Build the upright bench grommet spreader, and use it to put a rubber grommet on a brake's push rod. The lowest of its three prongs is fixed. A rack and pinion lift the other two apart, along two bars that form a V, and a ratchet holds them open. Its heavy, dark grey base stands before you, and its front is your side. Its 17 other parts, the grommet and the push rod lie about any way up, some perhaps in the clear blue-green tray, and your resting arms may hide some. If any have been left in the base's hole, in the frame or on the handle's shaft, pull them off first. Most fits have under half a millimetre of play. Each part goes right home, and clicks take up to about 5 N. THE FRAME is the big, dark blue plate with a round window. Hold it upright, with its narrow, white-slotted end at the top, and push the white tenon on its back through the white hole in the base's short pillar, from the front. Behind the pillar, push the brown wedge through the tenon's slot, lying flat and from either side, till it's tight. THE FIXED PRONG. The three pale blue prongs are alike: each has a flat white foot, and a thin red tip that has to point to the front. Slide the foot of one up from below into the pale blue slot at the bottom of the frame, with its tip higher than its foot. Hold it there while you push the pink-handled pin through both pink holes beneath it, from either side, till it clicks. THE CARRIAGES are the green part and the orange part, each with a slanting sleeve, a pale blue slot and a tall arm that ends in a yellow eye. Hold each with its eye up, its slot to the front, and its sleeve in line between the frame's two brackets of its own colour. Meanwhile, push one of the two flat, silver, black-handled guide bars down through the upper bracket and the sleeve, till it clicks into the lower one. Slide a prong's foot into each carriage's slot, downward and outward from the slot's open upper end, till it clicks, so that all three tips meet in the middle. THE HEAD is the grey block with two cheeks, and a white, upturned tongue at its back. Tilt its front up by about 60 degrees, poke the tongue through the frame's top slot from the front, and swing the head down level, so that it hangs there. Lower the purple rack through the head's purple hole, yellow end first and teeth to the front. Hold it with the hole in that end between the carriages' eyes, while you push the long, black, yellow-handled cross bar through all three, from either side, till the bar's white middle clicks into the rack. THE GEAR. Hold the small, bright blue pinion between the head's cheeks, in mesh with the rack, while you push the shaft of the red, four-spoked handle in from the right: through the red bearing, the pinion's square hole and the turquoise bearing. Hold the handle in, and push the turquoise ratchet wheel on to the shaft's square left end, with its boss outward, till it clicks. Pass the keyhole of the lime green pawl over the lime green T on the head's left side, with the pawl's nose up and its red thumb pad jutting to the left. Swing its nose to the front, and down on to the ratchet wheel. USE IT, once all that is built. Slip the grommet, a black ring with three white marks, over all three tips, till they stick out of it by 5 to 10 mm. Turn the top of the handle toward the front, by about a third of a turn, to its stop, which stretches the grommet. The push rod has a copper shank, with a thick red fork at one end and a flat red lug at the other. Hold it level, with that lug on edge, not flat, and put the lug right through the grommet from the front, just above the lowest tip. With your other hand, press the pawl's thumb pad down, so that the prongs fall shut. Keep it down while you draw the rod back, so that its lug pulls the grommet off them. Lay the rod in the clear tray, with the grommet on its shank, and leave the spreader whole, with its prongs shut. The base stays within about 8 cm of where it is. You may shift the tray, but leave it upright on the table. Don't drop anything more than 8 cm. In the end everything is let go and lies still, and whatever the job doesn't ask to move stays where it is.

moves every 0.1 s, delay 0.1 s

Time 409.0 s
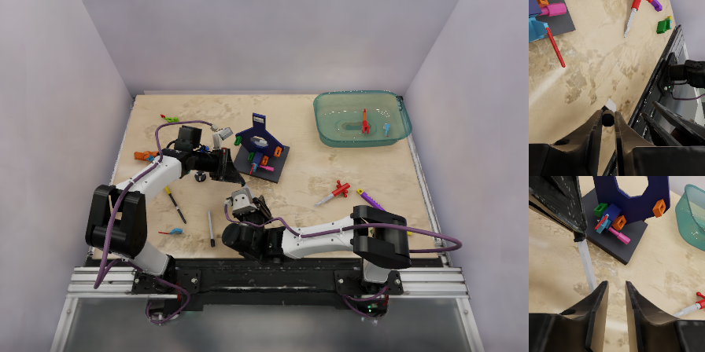C561 R498704346497518598591461510020 L485706360587547512547425453013

R552505518493514504500
R553507515492514505500
R553508513491514505500
R551510511491513505500
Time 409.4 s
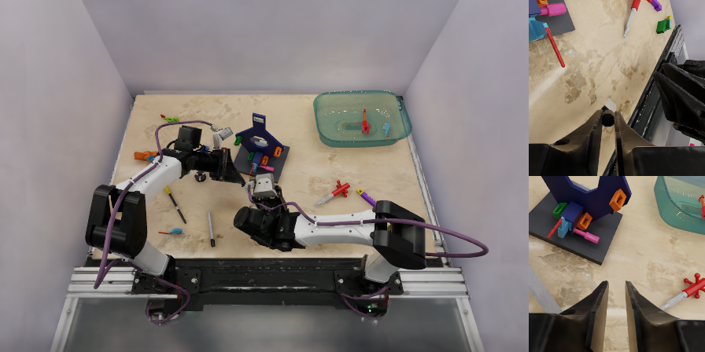C561 R512702352510522597595470497020 L485706360587547512547425453013

R552511508491513504505
R553512506491514504505
R549512504492513504500
R551512503492514504500
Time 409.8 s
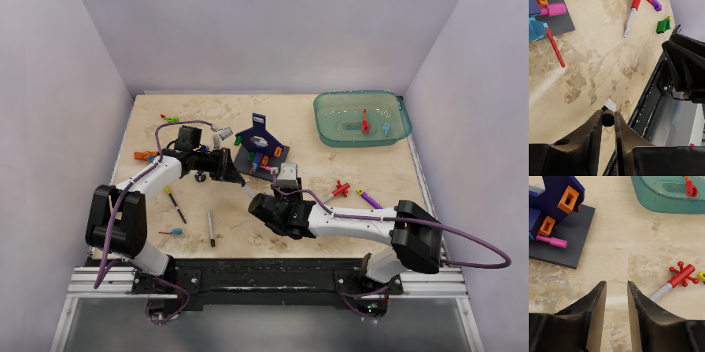C561 R525701356522528594596479484024 L485706360587547512547425453013

R553513501491515504500
R549512499491514503500
R550512497491515504508
R551514494491516504508
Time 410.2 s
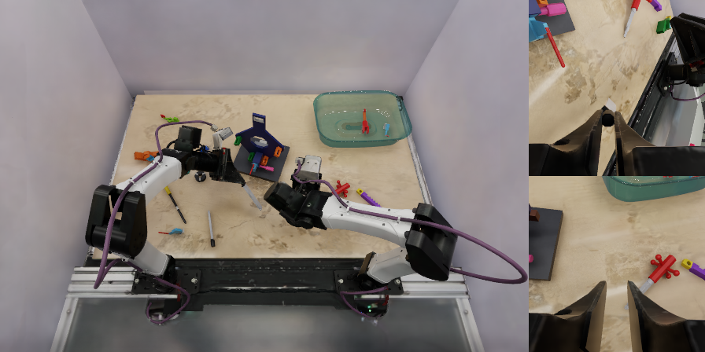C561 R539701358533533588594487470025 L485706360587547512547425453013

R547514493492514503506
R549514492492516503500
R549515490491516504500
R543514490491514503500
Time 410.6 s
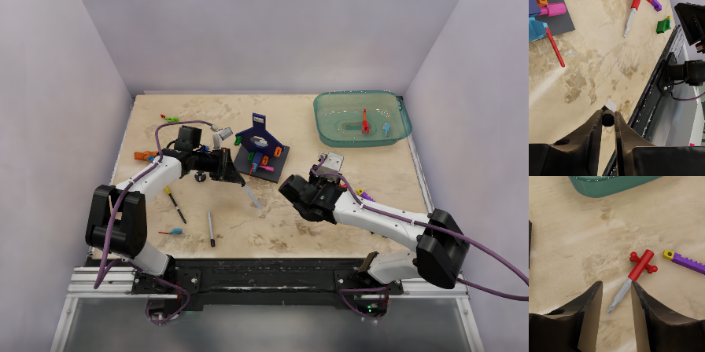C561 R551702358544539581589493455032 L485706360587547512547425453013

R545515487491516503507
R546516485491517504507
R541516486491515502505
R544517483491516503500
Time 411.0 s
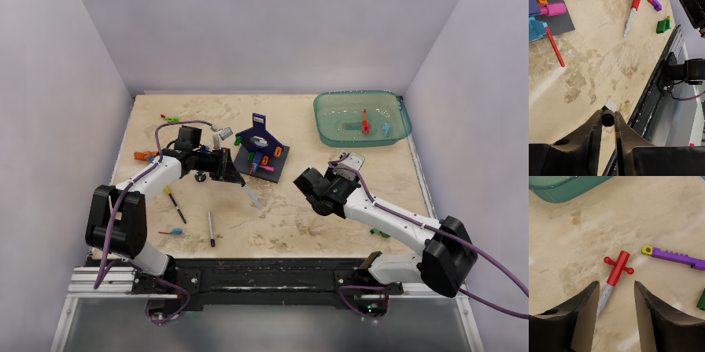C561 R563703357554544572581498441038 L485706360587547512547425453013

R543517481491517504500
R537516482492514503500
R539516480492516504500
R539518477491517505500
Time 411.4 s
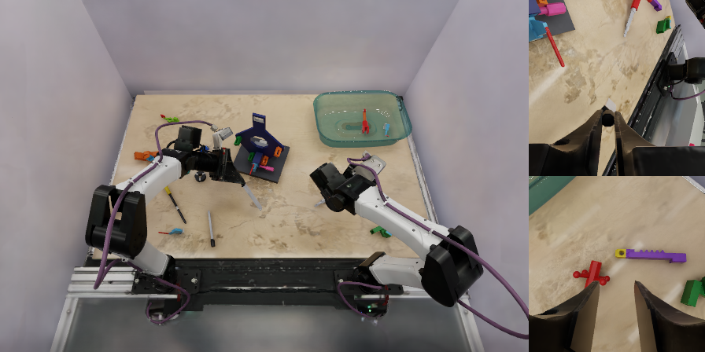C561 R575705354562549561570502428038 L485706360587547512547425453013

R532516480491514504500
R535517476491516505500
R534519474491517506500
R539521469491521507500
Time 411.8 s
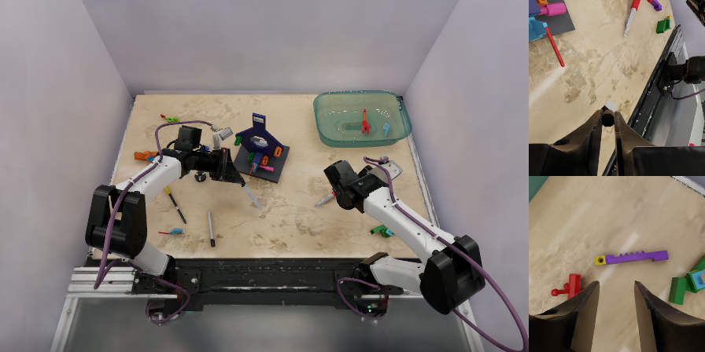C561 R584708351568554550557505418038 L485706360587547512547425453013

R541522466491523508500
R536523465492522509500
R534523463492522510500
R531524462493523510500
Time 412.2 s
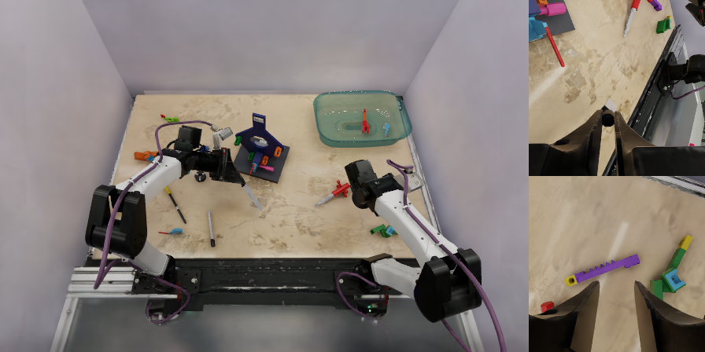C561 R597711344573560532534508406038 L485706360587547512547425453013

R528524462493522511500
R517520470493515508500
R513519472494513508500
R510518475495512508500
